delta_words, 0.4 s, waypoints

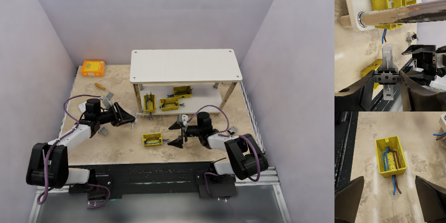R 40 888 372, -98 21 3, 5 9 99, 85. L -167 843 445, 75 43 50, 51 -86 -3, 39. Camera 983, 2 87 50, 100 -3 0

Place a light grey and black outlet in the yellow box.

R left 1 up 67 near 8 tipnear 5 cw 11 tipleft 2 open 1 L right 61 up 43 near 29 tipnear 7 tipright 22 close 39
